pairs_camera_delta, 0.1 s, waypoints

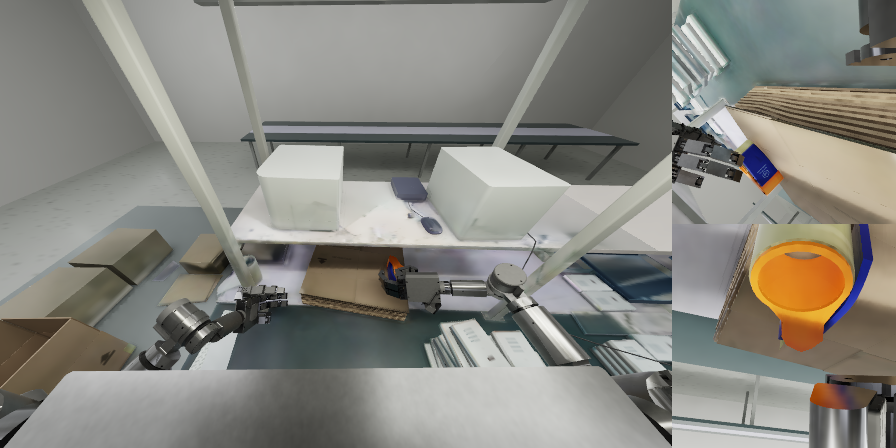R 283 225 753, 16 -2 99, 91 39 -14, 120, tips -60 -30 151, -99 -164 147, -77 -187 143, -6 -90 64. L -199 279 691, 97 -21 15, 1 60 80, 128, tips -62 47 147, -94 191 126, -73 218 120, -11 105 32. Base. Camera 860, 0 -76 -65

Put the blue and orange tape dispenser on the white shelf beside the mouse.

R: position x=+1 y=+2 z=+3 rotation rx=-0.5 ry=+0.0 rz=+0.0 grip=-1 thumb thumb_x=+0 thumb_y=+0 thumb_z=+0 index index_x=+0 index_y=+1 index_z=+0 middle middle_x=+0 middle_y=+1 middle_z=+0 ring ring_x=+0 ring_y=+0 ring_z=+0 | L: position x=+0 y=+0 z=+0 rotation rx=+0.3 ry=-0.1 rz=-0.1 grip=-1 thumb thumb_x=+0 thumb_y=+0 thumb_z=+0 index index_x=-1 index_y=+1 index_z=+0 middle middle_x=-1 middle_y=+1 middle_z=-1 ring ring_x=+0 ring_y=+0 ring_z=+0 | base forward=-1 left=+0 turn_left=+0.0
